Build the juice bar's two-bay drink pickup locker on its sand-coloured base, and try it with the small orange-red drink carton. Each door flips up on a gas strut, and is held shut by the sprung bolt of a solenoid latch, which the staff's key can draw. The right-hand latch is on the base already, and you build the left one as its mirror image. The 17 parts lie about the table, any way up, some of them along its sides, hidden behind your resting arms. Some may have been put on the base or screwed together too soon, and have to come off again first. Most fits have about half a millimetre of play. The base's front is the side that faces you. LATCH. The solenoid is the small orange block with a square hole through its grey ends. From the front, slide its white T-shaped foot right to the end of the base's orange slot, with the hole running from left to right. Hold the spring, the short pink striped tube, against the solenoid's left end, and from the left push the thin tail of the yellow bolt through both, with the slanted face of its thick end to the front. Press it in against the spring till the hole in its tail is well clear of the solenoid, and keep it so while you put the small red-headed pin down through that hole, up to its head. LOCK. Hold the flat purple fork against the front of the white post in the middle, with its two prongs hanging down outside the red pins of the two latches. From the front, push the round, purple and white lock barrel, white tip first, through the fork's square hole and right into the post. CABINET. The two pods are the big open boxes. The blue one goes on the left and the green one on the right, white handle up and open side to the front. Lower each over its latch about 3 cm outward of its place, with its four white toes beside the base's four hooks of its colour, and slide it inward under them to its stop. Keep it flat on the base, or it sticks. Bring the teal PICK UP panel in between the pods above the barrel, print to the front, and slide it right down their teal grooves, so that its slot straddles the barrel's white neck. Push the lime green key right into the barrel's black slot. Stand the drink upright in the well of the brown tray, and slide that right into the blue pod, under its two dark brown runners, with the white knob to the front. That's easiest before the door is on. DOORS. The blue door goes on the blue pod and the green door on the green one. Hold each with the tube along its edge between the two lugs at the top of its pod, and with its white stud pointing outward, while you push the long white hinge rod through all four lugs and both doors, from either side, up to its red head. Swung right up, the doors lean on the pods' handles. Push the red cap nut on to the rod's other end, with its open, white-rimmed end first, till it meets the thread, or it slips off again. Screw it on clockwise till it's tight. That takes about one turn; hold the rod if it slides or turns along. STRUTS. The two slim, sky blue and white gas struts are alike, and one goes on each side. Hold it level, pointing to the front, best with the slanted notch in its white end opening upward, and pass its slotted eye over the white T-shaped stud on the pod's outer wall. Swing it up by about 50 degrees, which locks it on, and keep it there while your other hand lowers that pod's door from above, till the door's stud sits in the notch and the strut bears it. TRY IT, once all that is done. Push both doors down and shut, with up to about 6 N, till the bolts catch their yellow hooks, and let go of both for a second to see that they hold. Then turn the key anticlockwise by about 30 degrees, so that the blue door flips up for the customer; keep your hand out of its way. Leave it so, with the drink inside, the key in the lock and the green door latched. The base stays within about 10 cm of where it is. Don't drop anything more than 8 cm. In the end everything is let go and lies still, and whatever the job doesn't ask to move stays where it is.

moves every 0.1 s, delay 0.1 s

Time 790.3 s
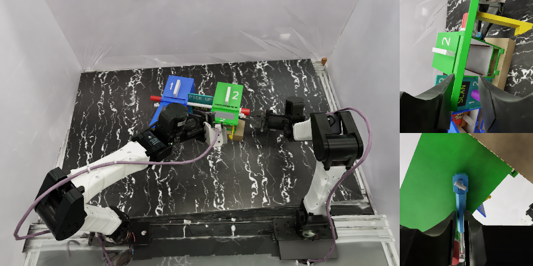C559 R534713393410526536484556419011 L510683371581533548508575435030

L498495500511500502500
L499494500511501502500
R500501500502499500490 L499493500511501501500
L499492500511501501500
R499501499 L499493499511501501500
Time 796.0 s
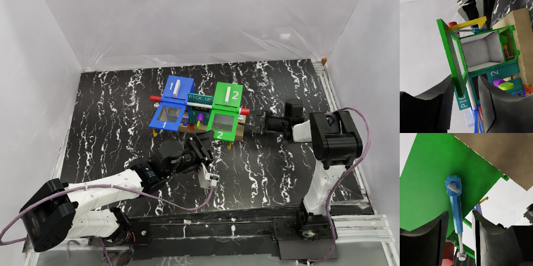C559 R534715392411527536485557419033 L507691358581527551474596491030

R500496502
R500497501
R500497501
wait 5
R508493497 L499495501497499501500
R516487494 L498492502493499502500
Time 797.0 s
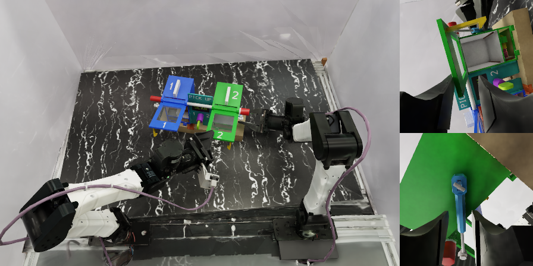C559 R534714393410526536485560421033 L507691358581528551473596490030

R522482491 L495488503491499498500
R526481488 L491485502491498494500
R518489489497499501500 L487488500491498489500
R509498490495498501500 L487489497492499486500
R502504493495498501500 L487491496493499484500
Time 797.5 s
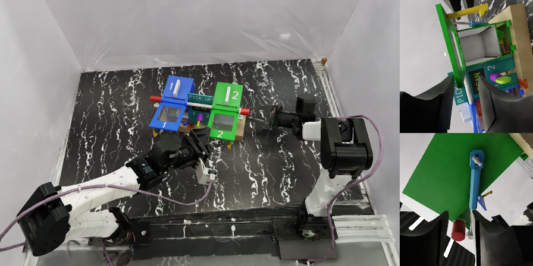C559 R541707391411525539484563424033 L504689360580531552475595482030

R501505494495498501500 L486495494494499483500
R501504496496499501500 L489493486496500484500
R501503496497499501500 L491489480497501485500
R501502498 L494486478499502487500
R501502498 L497487479499502490500
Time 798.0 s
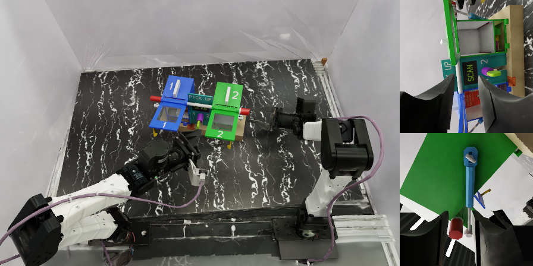C559 R541707390411526537485560422033 L498689358581524554488596475030

R501501499 L499493481499501493500
L499497485499500495500
L497501487499499497500
L496502489
L496503489
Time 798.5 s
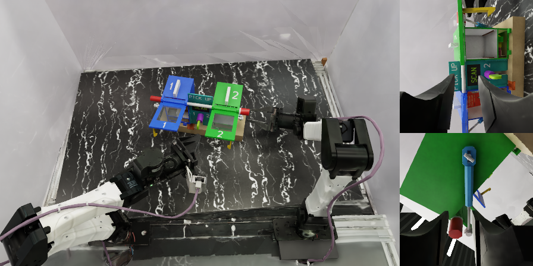C559 R541707390411526537485559421033 L498686351583518552494597477030

L496503489
L497504491
L497504494
L498504496
L498504497
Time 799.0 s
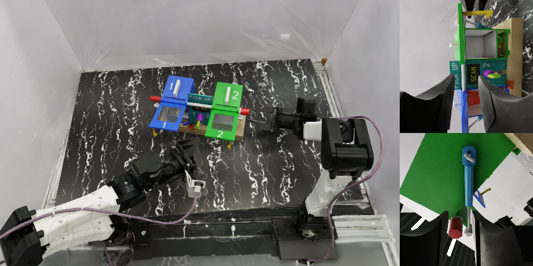C559 R541707390411526537485559421033 L497686349583518553494597477030

L499504497
L499503497
L500502497
hold
L500498499
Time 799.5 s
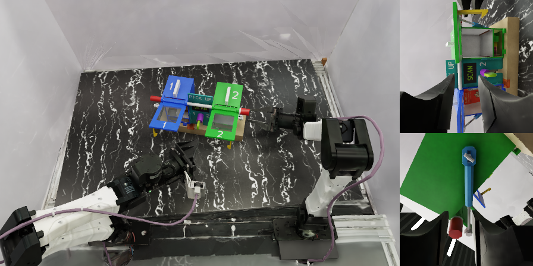C559 R541707390411526537485559421033 L497687348583519553494597475030

L500498500
L500497501
L500497501
L501497501
L500497501
